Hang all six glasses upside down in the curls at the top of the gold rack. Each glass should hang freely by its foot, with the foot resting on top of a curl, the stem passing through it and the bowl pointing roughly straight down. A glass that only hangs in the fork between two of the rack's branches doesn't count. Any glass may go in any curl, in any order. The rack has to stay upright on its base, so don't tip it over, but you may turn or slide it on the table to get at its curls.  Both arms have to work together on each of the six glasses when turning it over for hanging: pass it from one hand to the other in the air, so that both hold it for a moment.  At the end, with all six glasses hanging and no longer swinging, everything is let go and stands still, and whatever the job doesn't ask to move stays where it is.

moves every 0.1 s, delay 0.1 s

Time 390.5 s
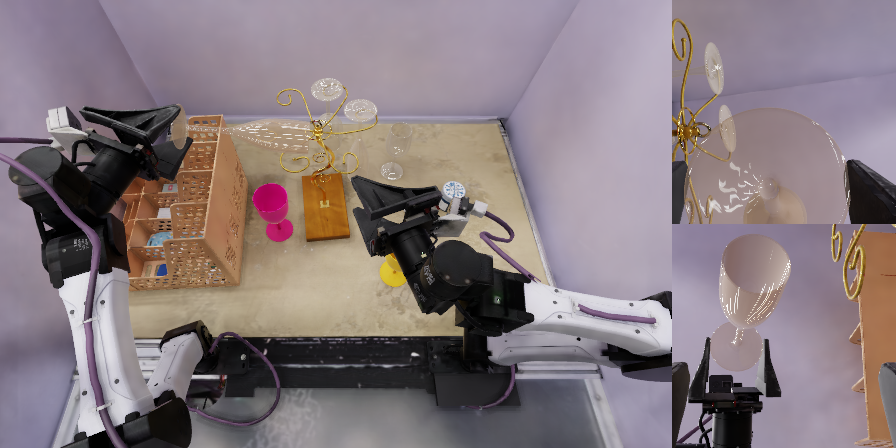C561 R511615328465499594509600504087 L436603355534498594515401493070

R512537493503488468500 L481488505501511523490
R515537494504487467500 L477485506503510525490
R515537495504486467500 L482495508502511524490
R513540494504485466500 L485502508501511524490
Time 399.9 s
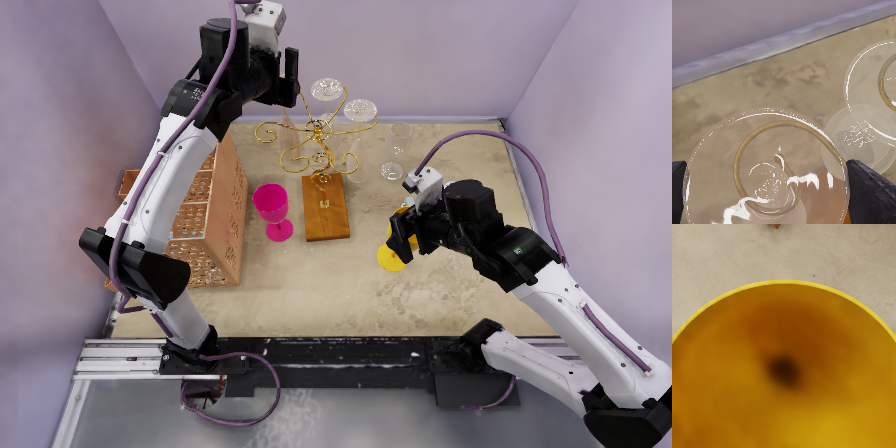C561 R535659336447561559578507563081 L473619400532536587594500465070

R490481498498506509490 L500509501
R493484500499505508490 L500509502
R494485501500505506490 L500506502
R495486502501504506490 L500505502502499499490
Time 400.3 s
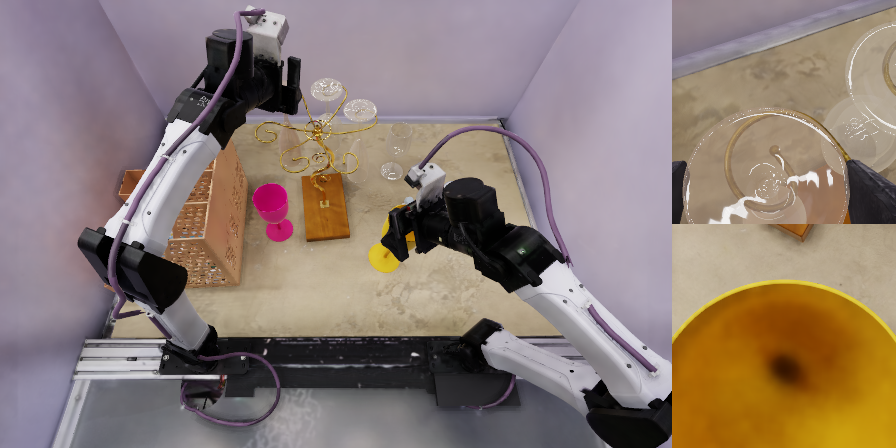C561 R532656334445559559579515559081 L474623400532537587594500466070

R495486502501503505490 L500504502
R495485503502503505490 L500501502
R496486503503502504490 L500503502
R496486503503502504490 L500505501
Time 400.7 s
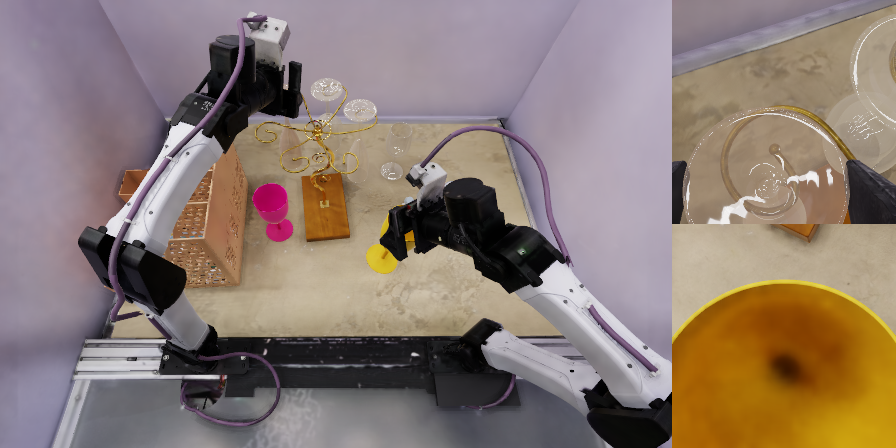C561 R532655334444559559580518557081 L474626401532538587594500466070

R497487504503502503490 L499503501
R497487504503502503490
R497488504503501503490
R498491503503501502490
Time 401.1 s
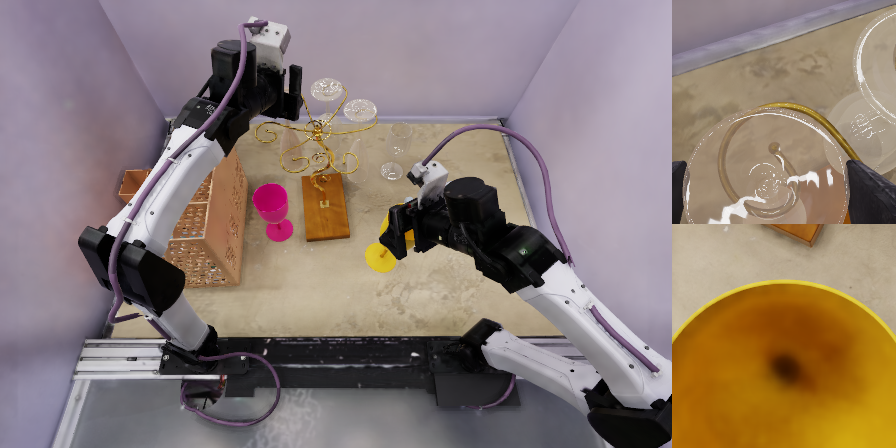C561 R531654334444557560580519556081 L474627401532537587594500466070

R498495502
R499497502
R499498501
R500498501
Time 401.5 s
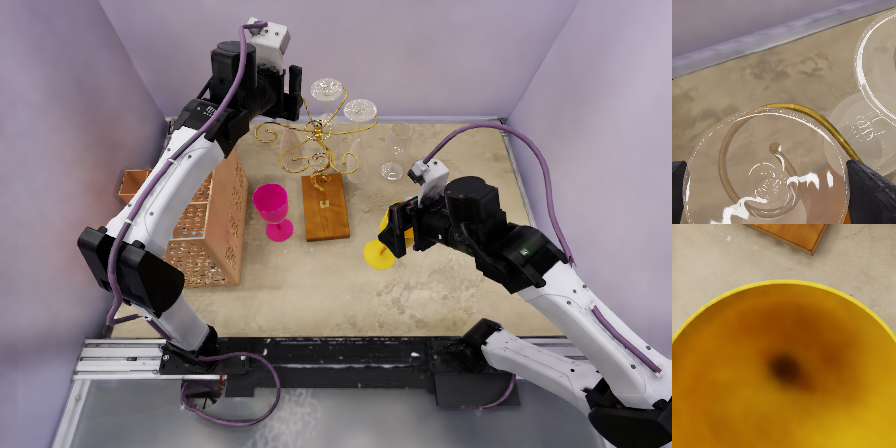C561 R531652335444556561580519556081 L474627401532536588594500466070

hold
hold
hold
hold
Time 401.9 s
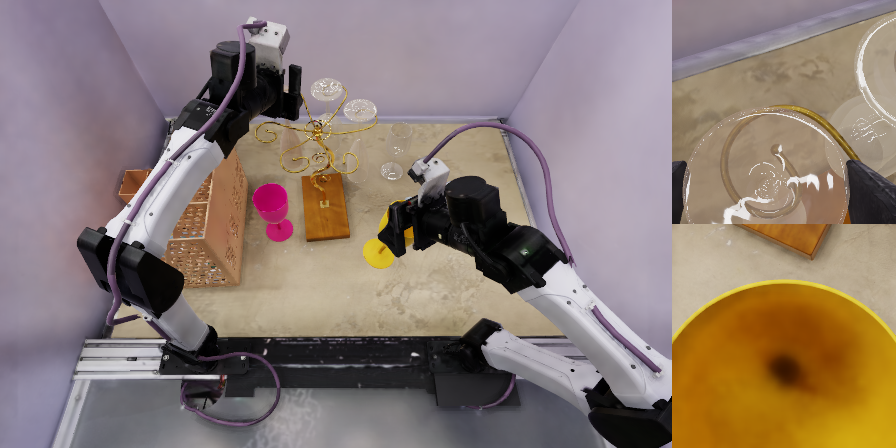C561 R531652335444555562581519556081 L473627401532535588594500466070

hold
L500501500499500500518
L501501500499500500518
L501501500499500501516
hold
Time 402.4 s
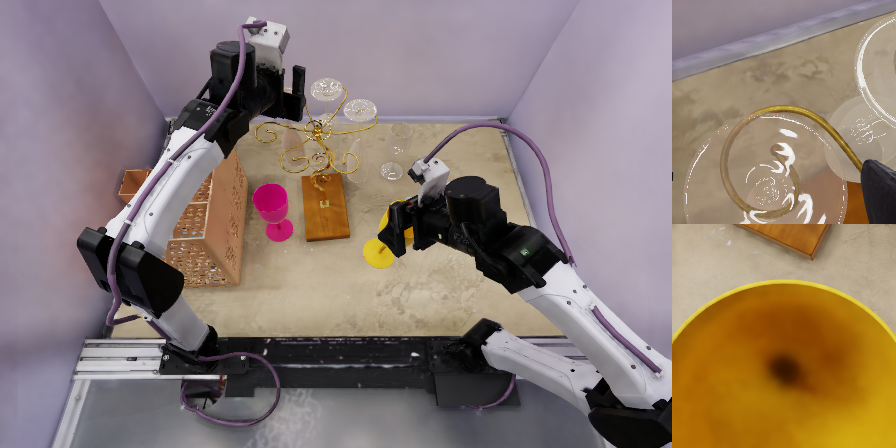C561 R531652335444555562580519556081 L474627401532535588594500466086

hold
hold
hold
R496497500499501503490 L500495499
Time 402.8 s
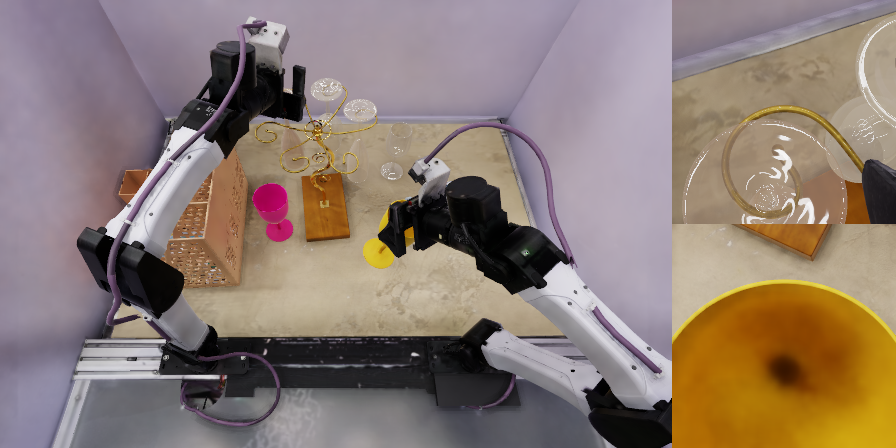C561 R531652335444555562580519556081 L473627401531535588594500467087

R492494499498503507490 L500490498
R486488498497506512490 L495483488499500497500
R481483498496508517490 L491482479497500495500
R485485499497507514490 L491491480495500495500
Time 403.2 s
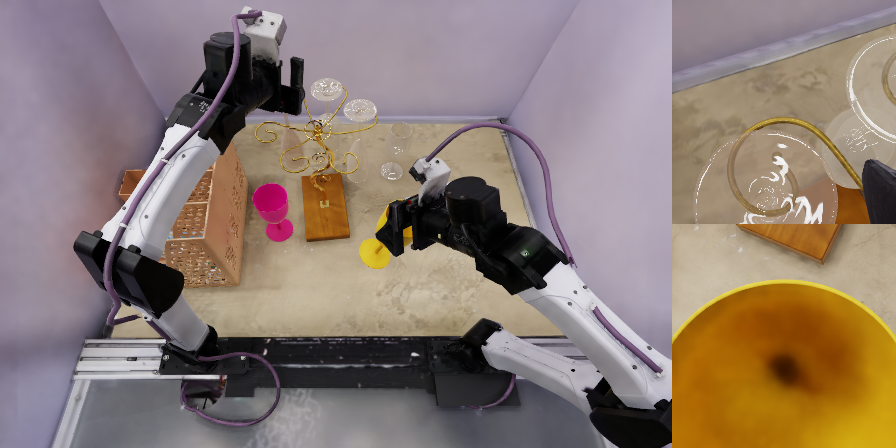C561 R529651334442553562581524554081 L473621400532533589594499467087

R485482501497508516490 L488489471494500488500
R484480501497509518490 L484488466494500481500
R480477500496510521490 L480492462492499476500
R478475500496511523490 L479498460490499473500
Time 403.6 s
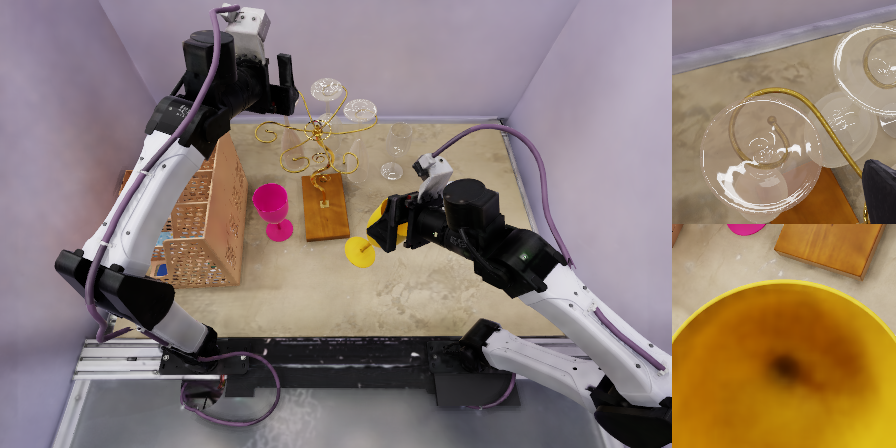C561 R524646334439547564580537548081 L469616392533532589594488469087

R479475501495512523490 L484502463490500471500
R479476502495512523490 L488509465489501471500
R480477503495512523490 L489511468489501470500
R480477504495512523490 L490507469490501470500
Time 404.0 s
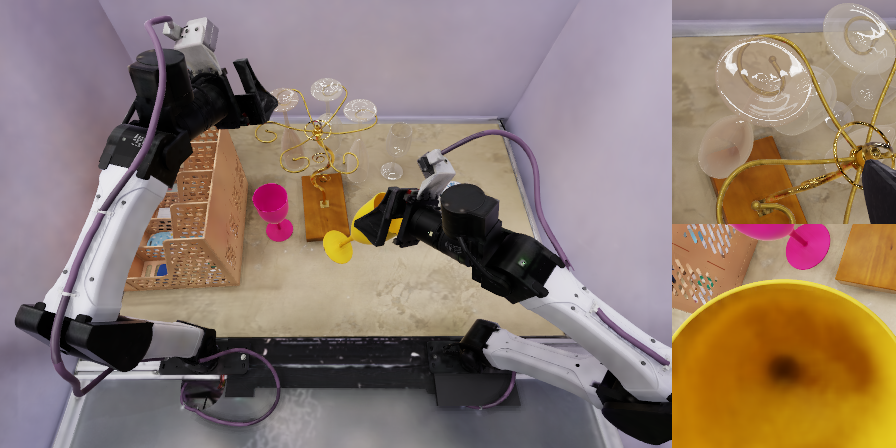C561 R518640332436537568574555539081 L461613379537529588589463474087

R481478504494513523490 L490503469491501469500
R481480505494513523490 L490502468492502469500
R481482505493512523490 L491502468492502469500
R481483506493512522490 L491504468492502469500
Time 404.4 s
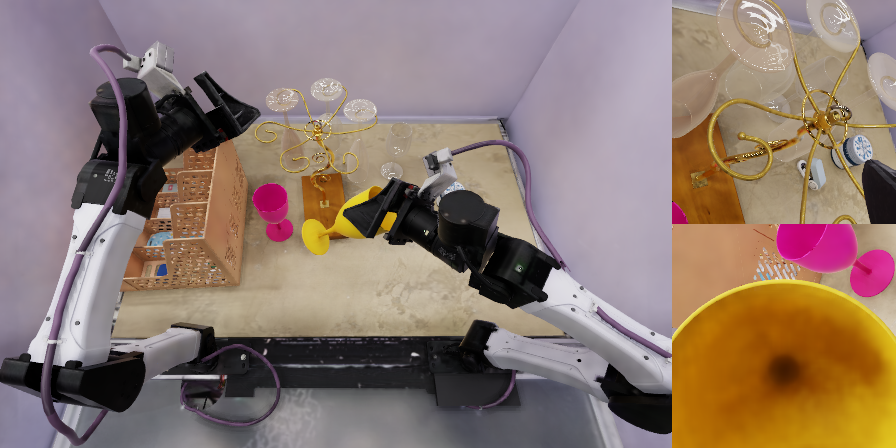C561 R512632332436526572563571531081 L455613368541523588576438481087

R481484506493512522490 L492504469491502469500
R481485506493512522490 L492505469491502469500
R481485506493512522490 L492504470491502469500
R483484506493512523490 L493505470491503469500
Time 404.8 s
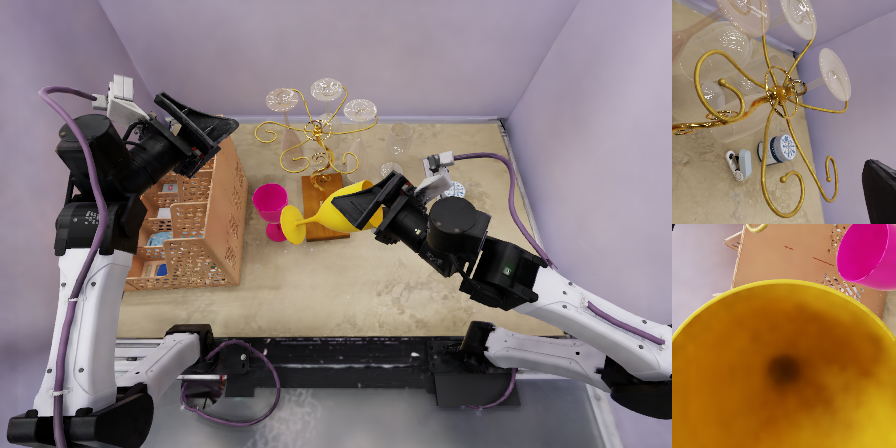C561 R506626331438517576549585521081 L450612357543515589556418487087

R483484506493512522490 L494506471491503469500
R484483505493512523490 L494506471491503470500
R484483505493512522490 L496507473491503470500
R486482505494511521490 L498506476491503472500
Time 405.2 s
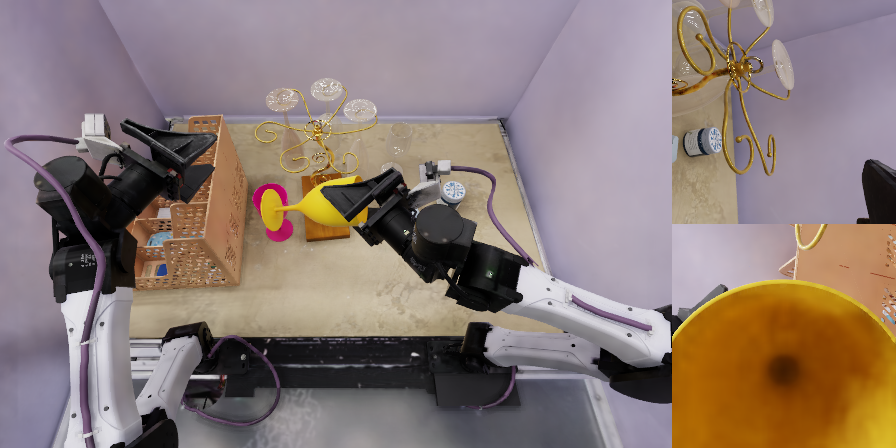C561 R501621331442510581532594512081 L446611346543506590531405492087

R490483505496510518490 L500507483492504477500
R492482505496509517490 L505508490492504480500
R492483504497508516490 L508510496492503483500
R491485503497507514490 L510510499493502486500
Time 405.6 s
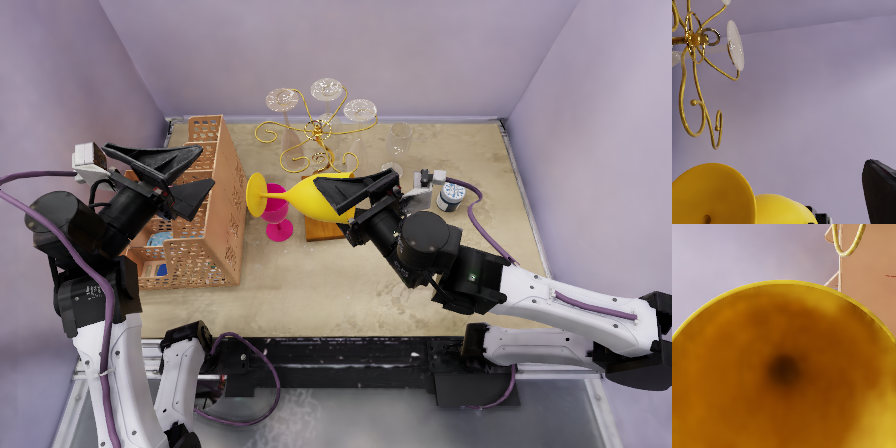C561 R497617332447504585517598506081 L447610339544499590511401494087

R492490502497506511490 L509509501494502489500
R494493502497505509490 L505510507495499493500
R495494502498504508490 L502512511495498495500
R494494501498504507490 L503513513496497497500
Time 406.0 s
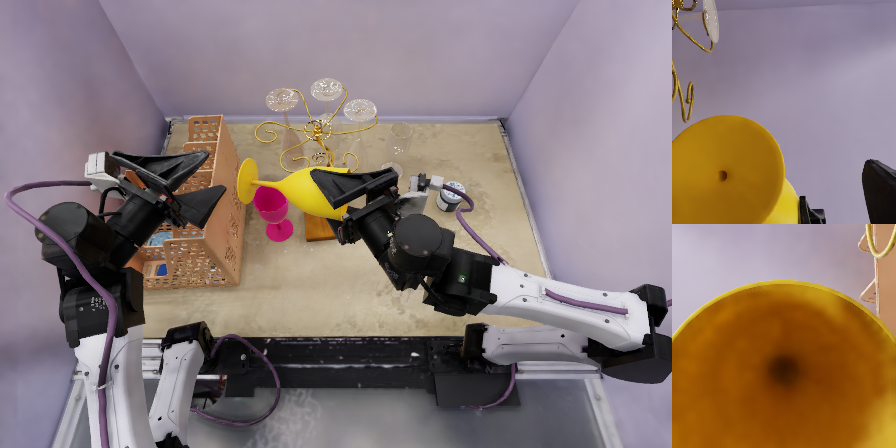C561 R495614332451501587507600503081 L451609336547497588501400496087

R493495501498503507490 L504512513496498498500
R493497500498502505490 L501512513496497499500
R495500501498502503490 L497512512497497499500
R496501500 L496512512497497499500
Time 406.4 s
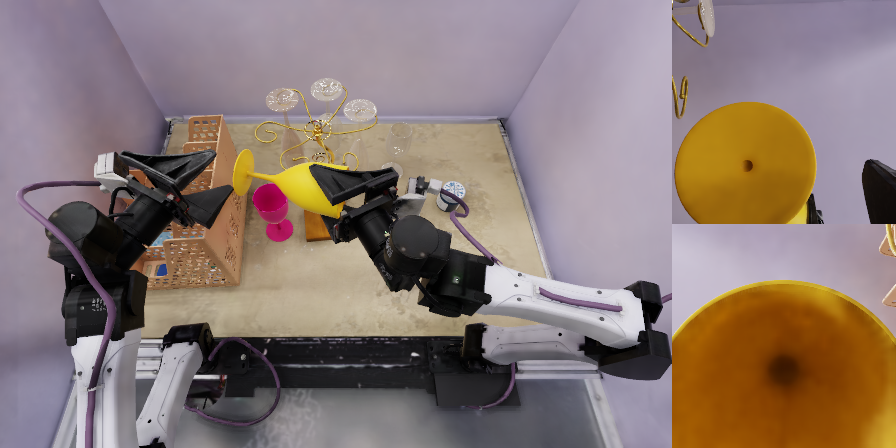C561 R495612332454499589500600502081 L454609336548497588500400497087

R496502500 L496512511497498500500
R496503500 L497512510497498500500
R495504500 L497513510497499500500
R496504499 L498512509497499500500
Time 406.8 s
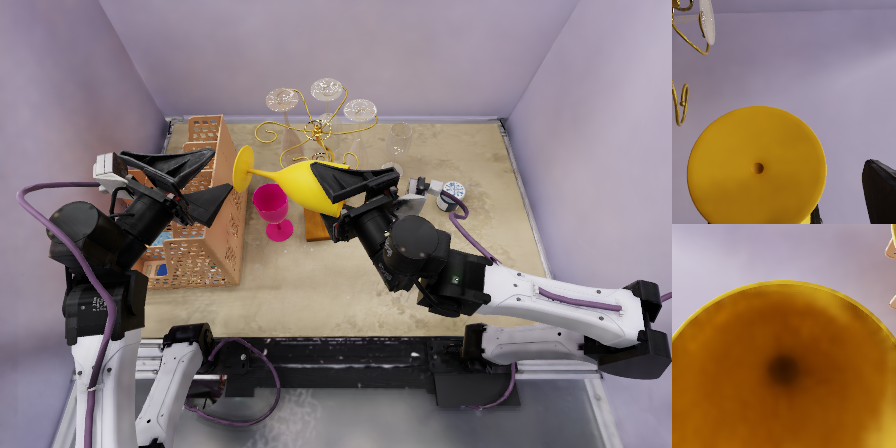C561 R495611333455498589498600501081 L453610337546497589499400497087

R497503499 L499509507
R499502499 L499503505
L500501502
hold
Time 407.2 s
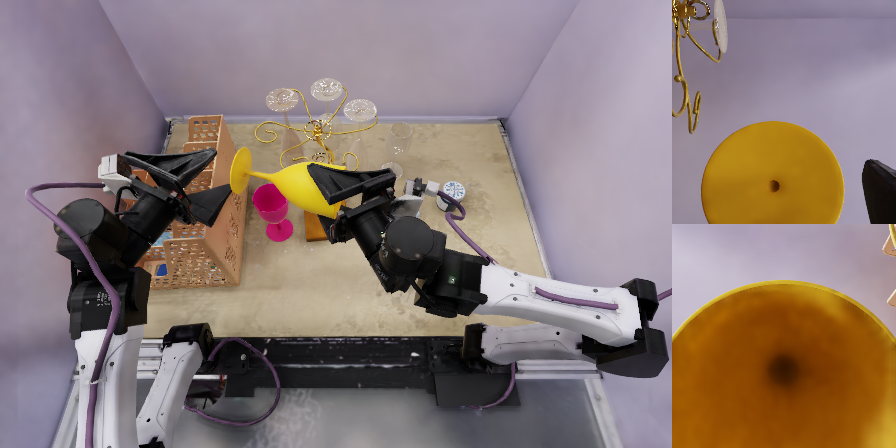C561 R494612332454499589499600501081 L452612339545499589499400500087

hold
hold
L506498501501501501500
L511497502502501501500
L510497502
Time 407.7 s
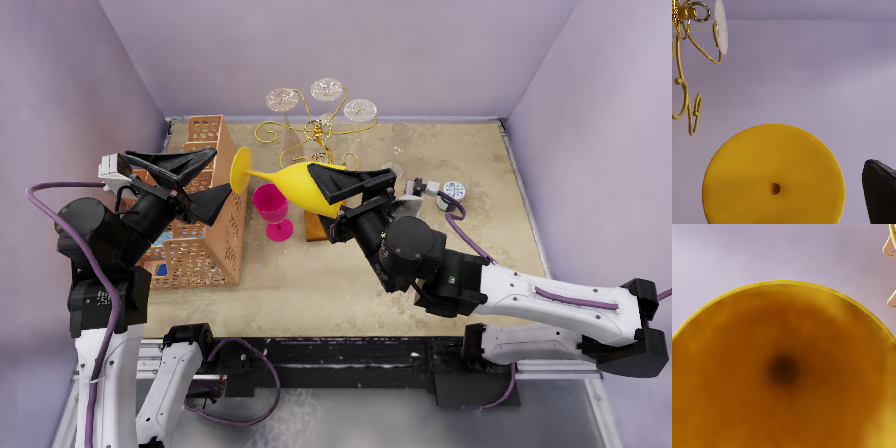C561 R494612332455499589499600501081 L453612339546499589499400499087

L509497502
L505498503501498501500
L506498502
L506498501
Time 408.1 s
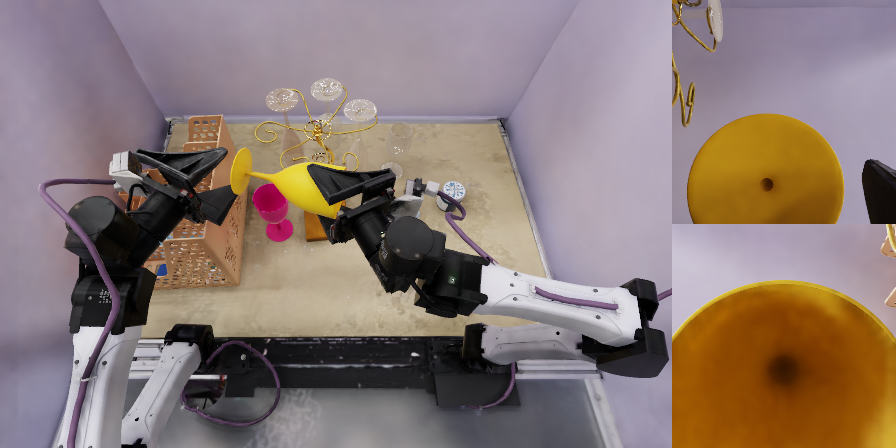C561 R494612332455499589499600500081 L457612339548498588499400499087

L505498502
L505497501
L506497500
L503497501
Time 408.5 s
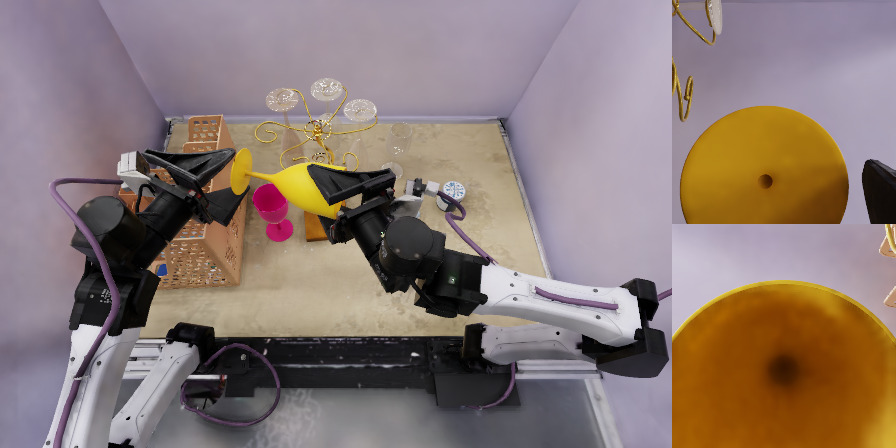C561 R494612332455499589499600500081 L460612339548499588499400499087

L500497501
L497497502
L497497501
L499497500
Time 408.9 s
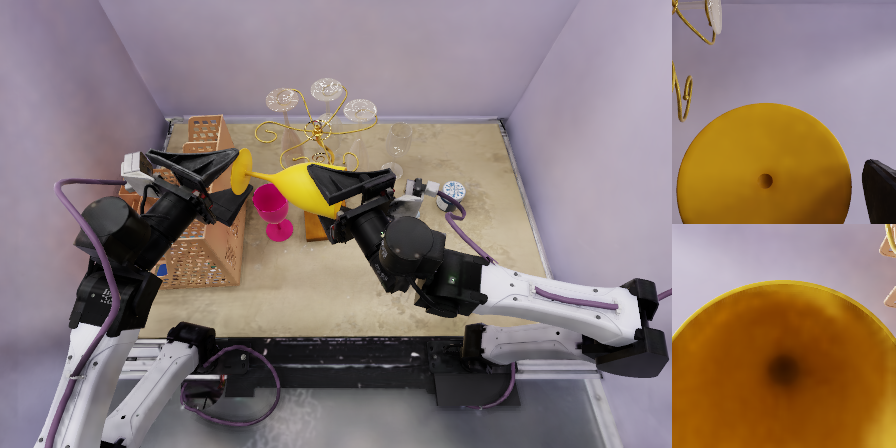C561 R494612332455499589499600500081 L461612339547499588499400499087

L499497500
L499497500
L500497499
L500497499
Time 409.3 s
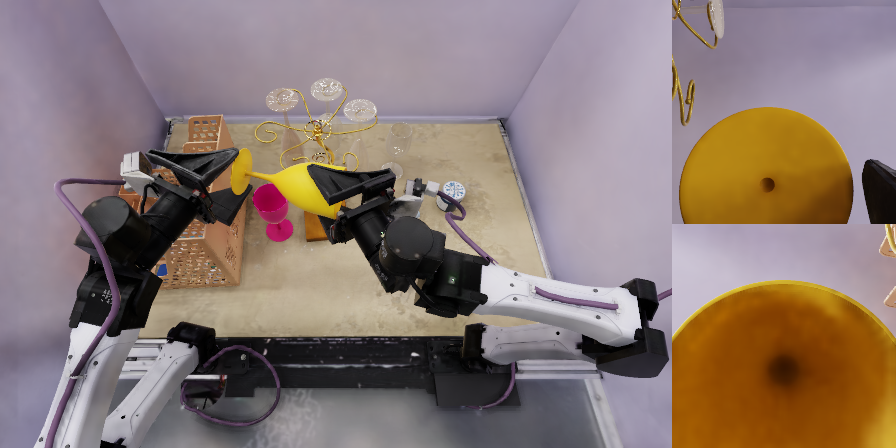C561 R494612332455499589499600500081 L461612339547499588500400499087

L500496498
L500496498
L500496498
L500498498
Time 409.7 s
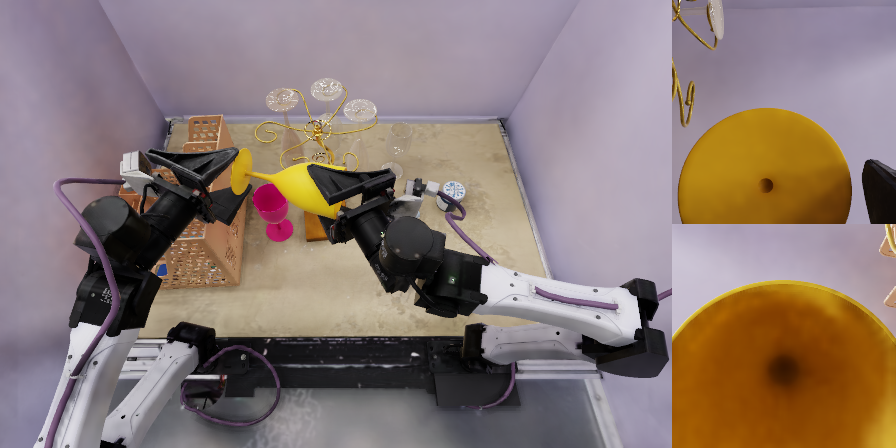C561 R494612332455499589499600500081 L461612339547499588500400498087

hold
hold
hold
L500501499500501500473
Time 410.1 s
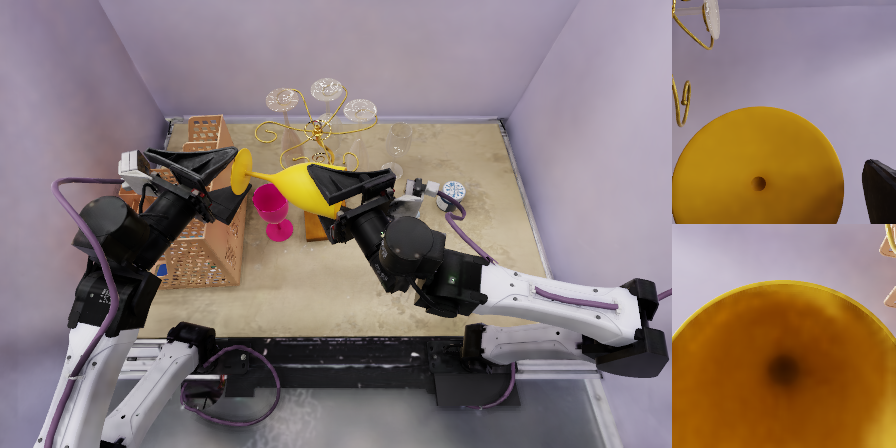C561 R494612332455499589499600500081 L461611339547498588500400498087

L500501499500501500473
L500500499500501500480
L500499500501500499485
L500499500501500499485
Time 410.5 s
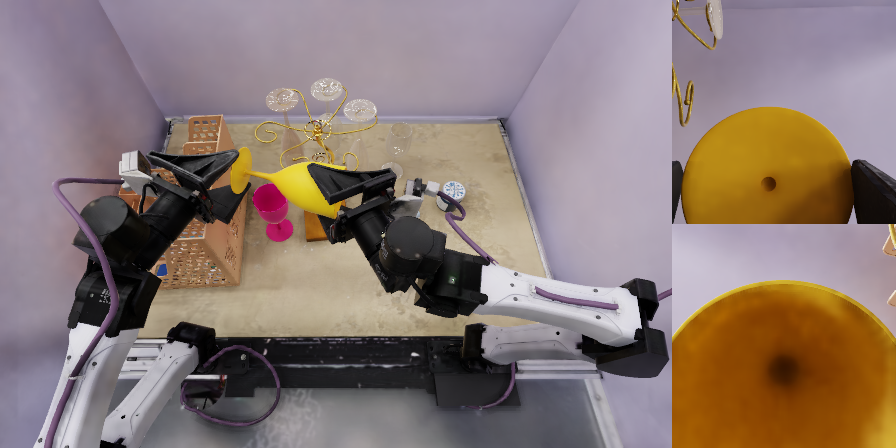C561 R494612332455499589498600500081 L461612339547499588500400498076

L500499500501500499485
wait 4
R500501500501500499514
R500501501501500499507
R500501501500500499506
hold
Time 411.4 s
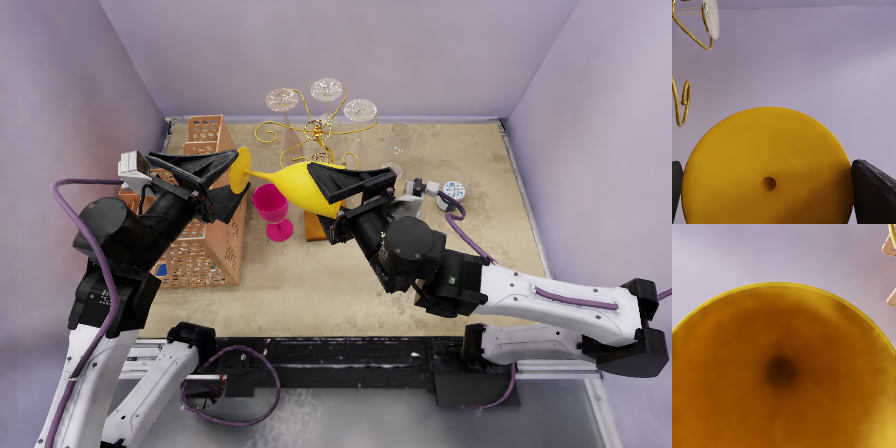C561 R494612332454499589499600500086 L460611339547497588500400497076

hold
hold
L500502501
R505501494 L497502502
R510502488 L493502503
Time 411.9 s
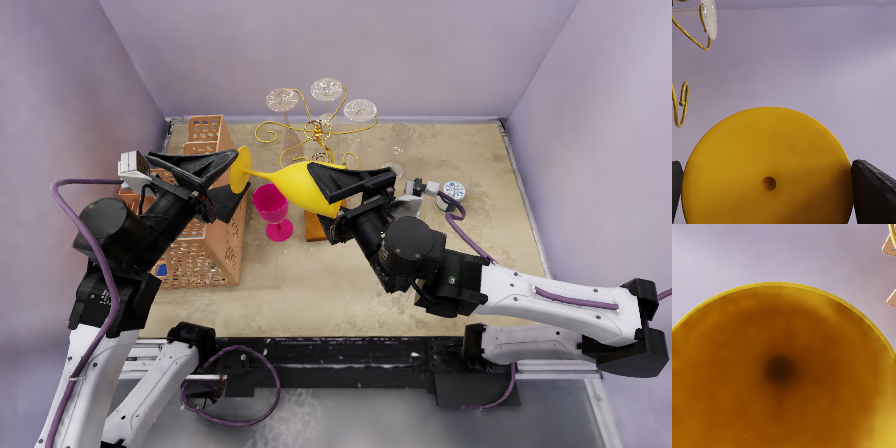C561 R494612332454499589499600500087 L460611339547497588500400497076

R519501477 L488502504
R528502469 L485502504
R528504474 L490503502498503500490
R528513475501503496500 L498503504498505505490
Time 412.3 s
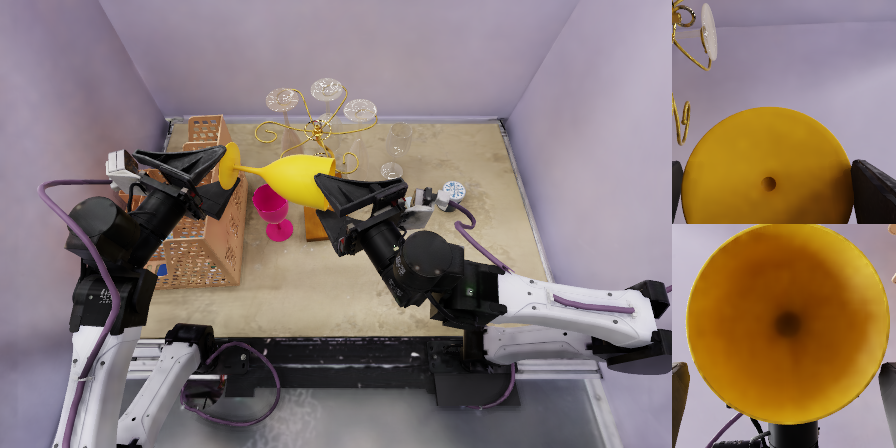C561 R498610324451498587497600501087 L455611341543496590500400496076

R526523475502505491500 L505503507498507509490
R521529476502504488500 L506502508499506511490
R512533485505506484500 L517496509501505517490
R505537497508508480500 L529493506503505523490
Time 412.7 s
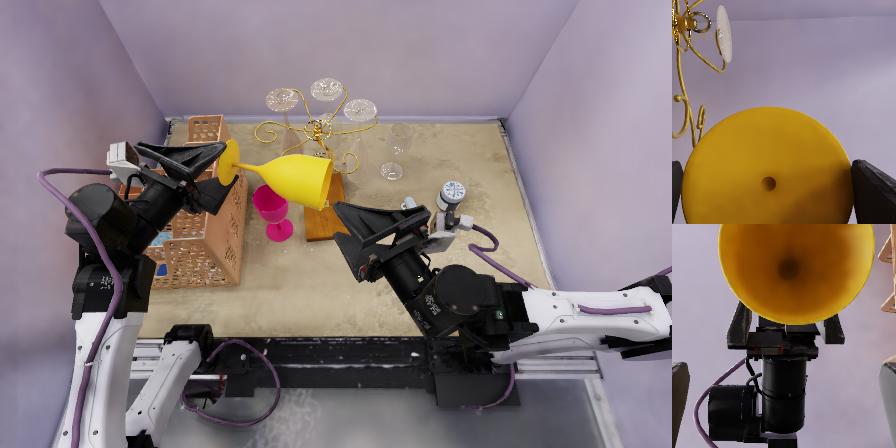C561 R504612315450498587500600503087 L455612344546500589504400498076

R495545504510508476500 L542491505504505527490
R487544506510507476500 L542495508504502530490
R489531505508505482500 L523503511503496525490
R488528508507504484500 L520507512503493525490
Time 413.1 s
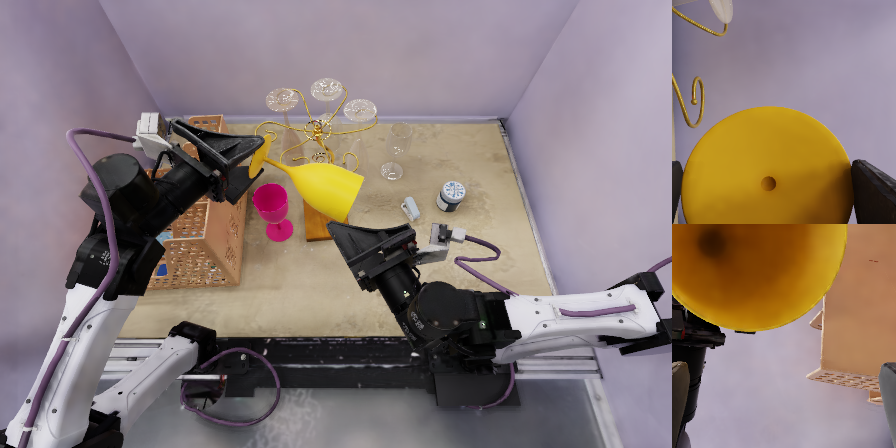C561 R502624315455500589522597511087 L470608344557506582523403491076

R489528510508504484500 L521507512503492526490
R490525510507504486500 L521501507503494523490
R486531512507504483500 L524496506505495523490
R485530513507504483500 L522500509506493525490
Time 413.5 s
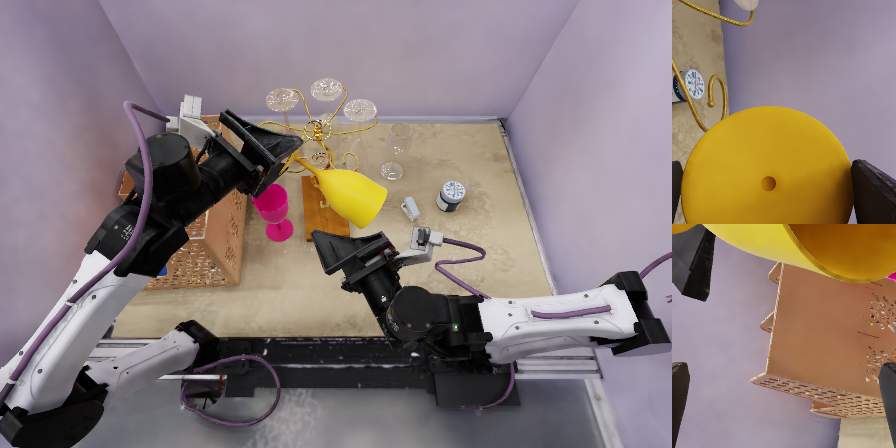C561 R498631317457501590537591517087 L482610347555517582542410490076

R487526513507503486500 L519500506505494523490
R486530514507502484500 L525502505506495524490
R485530514507501483500 L525504507506494525490
R486524513506501486500 L520502506506494523490
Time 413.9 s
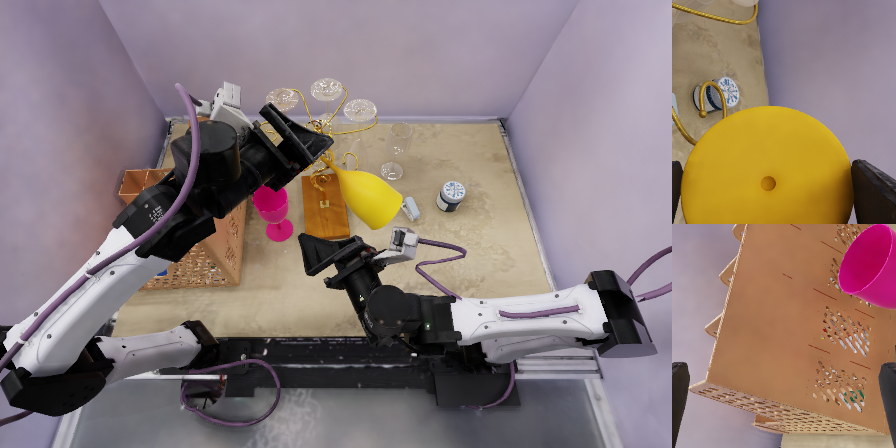C561 R494639321461501592552583521087 L492611349550523583558420487076

R483528514507501484500 L525503505507495524490
R482529516508500483500 L523506506508493526490
R486525514507500486500 L516503505507493523490
R484527516507500484500 L521505505508494524490
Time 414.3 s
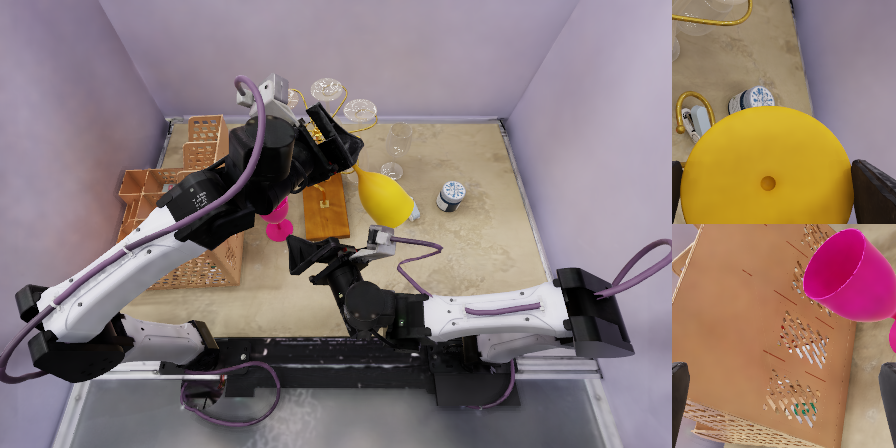C561 R488647325463502593565571525087 L504612351545527585572433483076

R483527518508500483500 L520507507509493527490
R486521515506500486500 L512503507508494522490
R483523518507500485500 L516506507509494524490
R481517518508499486500 L515509508510494526490
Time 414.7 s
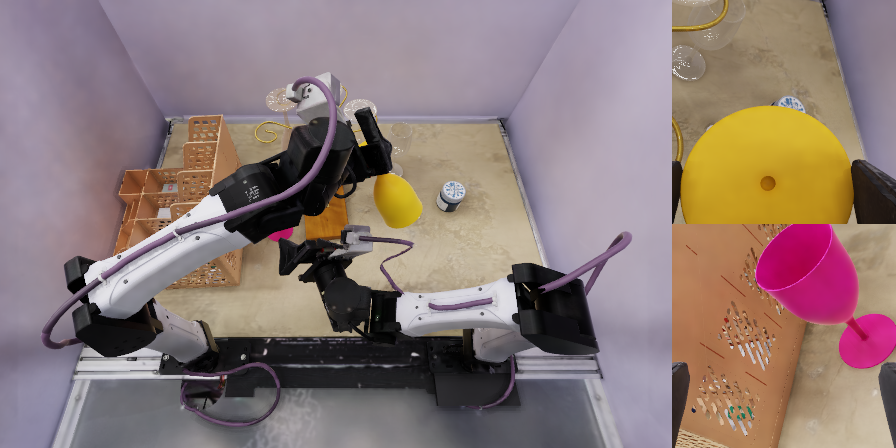C561 R483658330463504593578556528087 L515615352538529588584449481076

R483509517507499491500 L509502507509494522490
R482515519507500488500 L513505508510495524490
R481515520508499487500 L513506509511495525490
R482509517507500490500 L508501508510495521490
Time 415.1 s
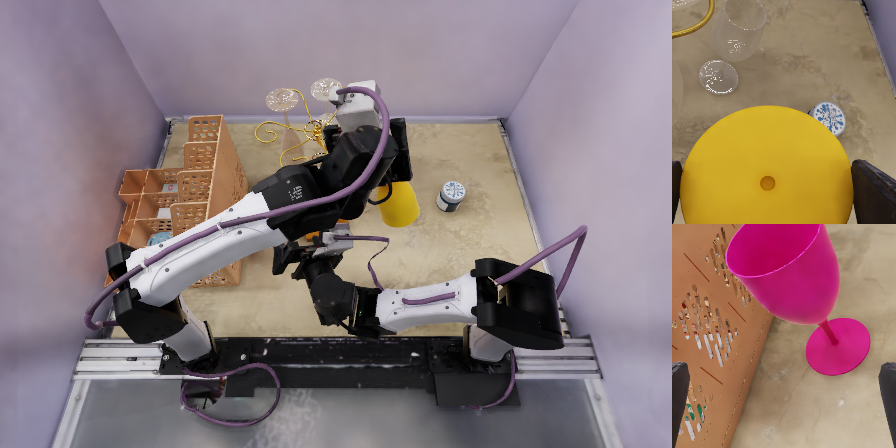C561 R479665335464504593586541532087 L522619355530529591592467480076

R482516520508499488500 L509503511511495522490
R482517519508499487500 L507503512511495523490
R483511518508499490500 L503497511510495520490
R484512518507499490500 L493495512508496516490
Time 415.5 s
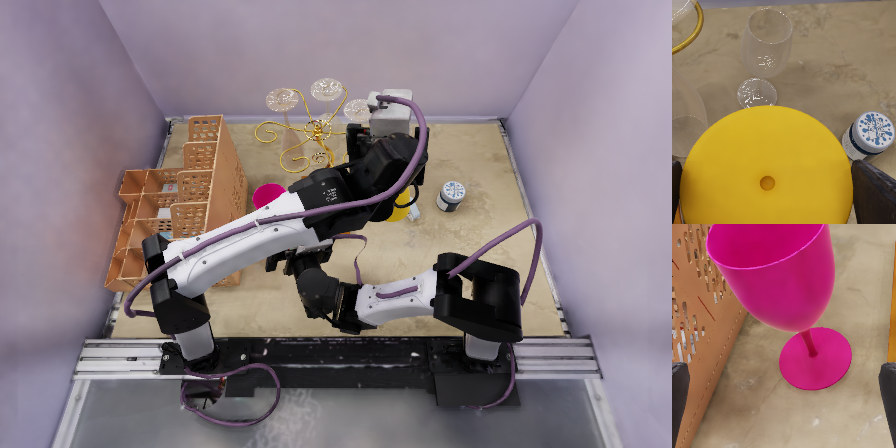C561 R474673340464504593591525534087 L527623359523526594597486480076

R486508515507499491500 L483492510506497512490
R486506515507500493500 L477489510505497508490
R488506514506500494500 L475492510504497507490
R491504510505500496500 L475491508503497506490
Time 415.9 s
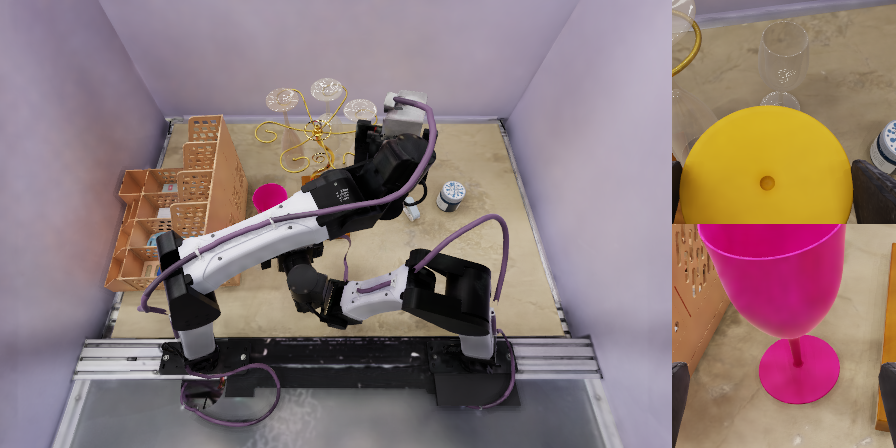C561 R470678345464503593593511535087 L527625363520524595598496480076

R493502509504500497500 L476488504503498504490
R493499508504500499500 L479486501503499503490
R493500508503500499500 L479487499502499503490
R494502508503500499500 L480488500502499503490
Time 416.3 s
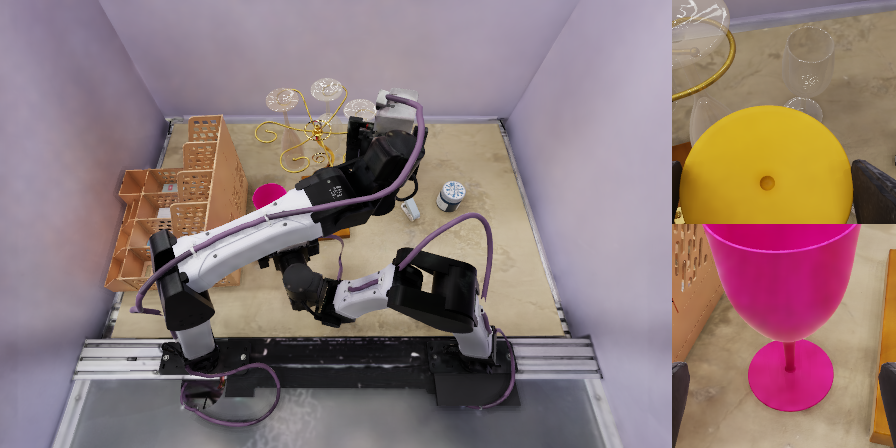C561 R468681347464502593593504536087 L523625365518523596598499482076

R494503508503500498500 L481489500
R494503508503499499500 L481491500
R495501506 L484491499
R497498505 L486491498
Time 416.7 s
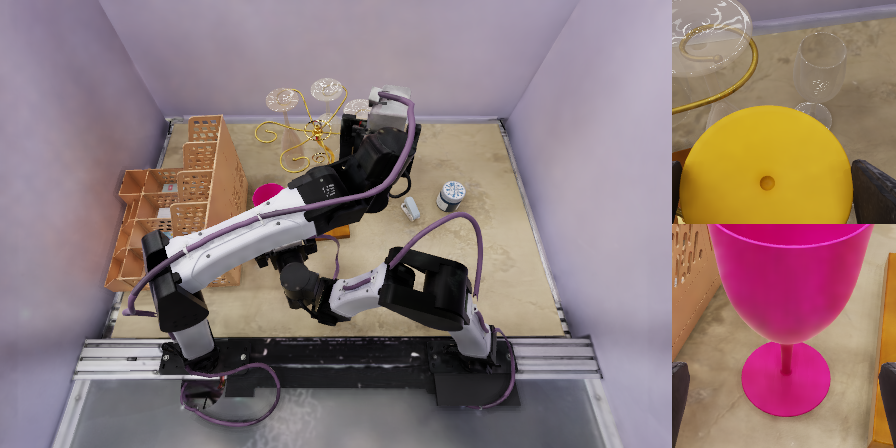C561 R466683348464502593593499536087 L521624366517522596599499483076

R497495503501500503500 L489491497
R497494503501500504500 L490492496
R498495503501500504500 L490492496
R498496503501500503500 L489492496
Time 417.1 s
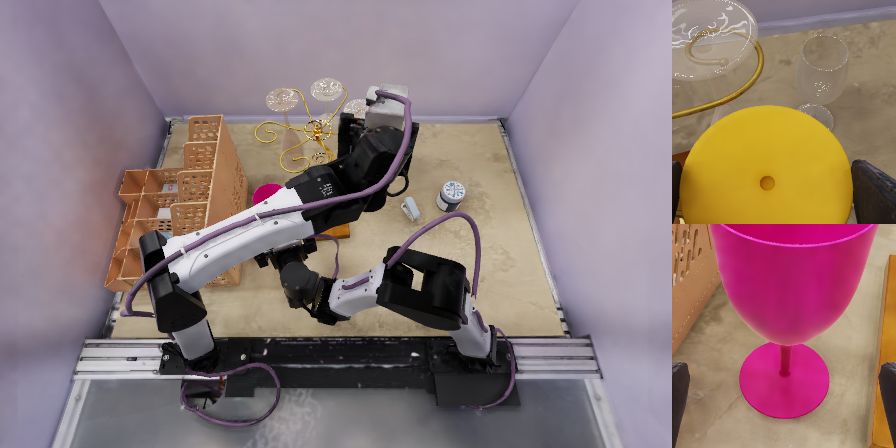C561 R466683349464502593593498536087 L520624367517522596599499483076

R499497502 L490493496
R499498502 L492496497
L495501499
L498506500498500503490
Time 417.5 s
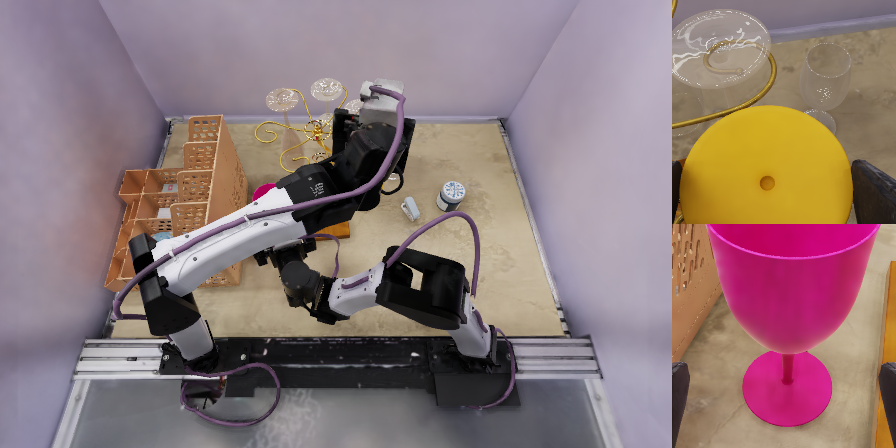C561 R466682349464500593593500536087 L518620366517520596598499483076

L500508501498500503490
L501506501
L503504501
L504502501
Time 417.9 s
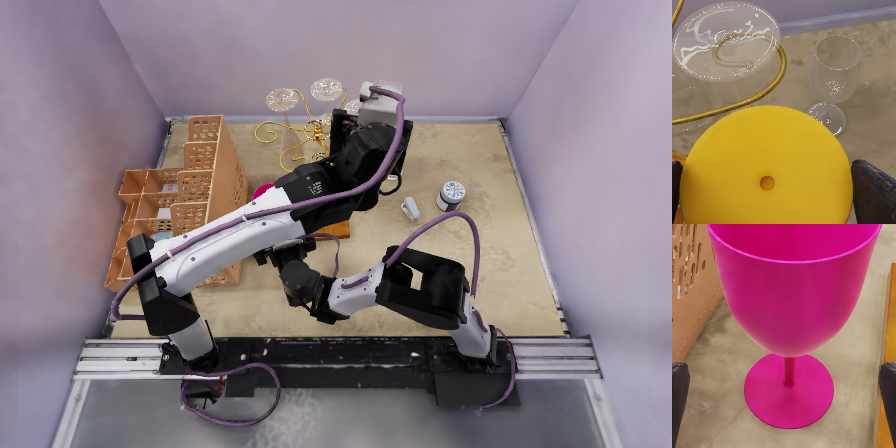C561 R466682349464500593593500536087 L517621365516522596598502483076

L504502501
L504501501
L504501501
L503501501
L503500501
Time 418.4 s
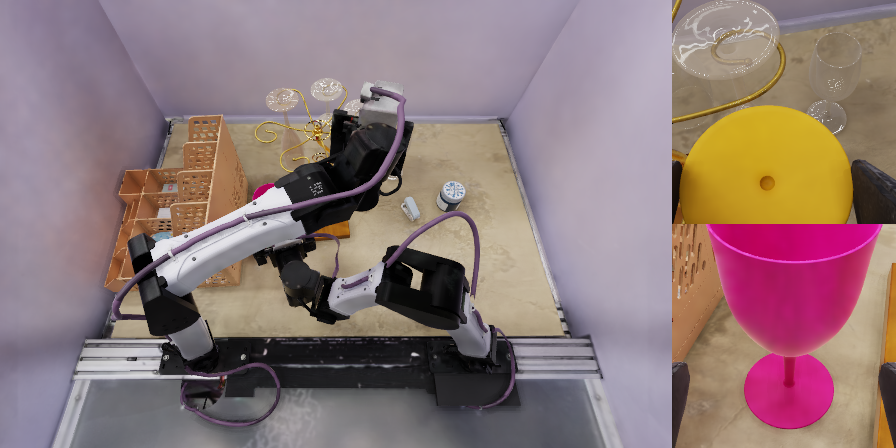C561 R466682349464500593593500536087 L517622365516523596598503483076

L502497500
L501496500
L500495500
L500496500
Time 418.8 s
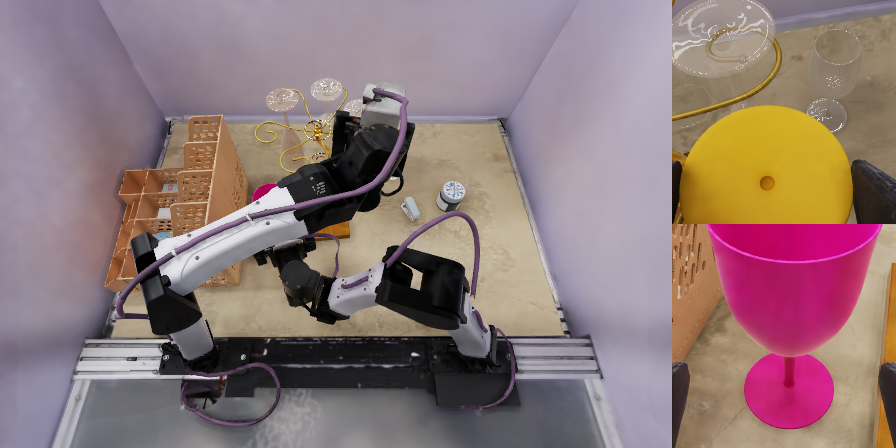C561 R466682349464500593593500536087 L517623366516523596598503482076

L500497500
L500498500
hold
R498503508 L493498503
R497504517 L486498507
R494504524499500499500 L479499512
R493504527 L473498515
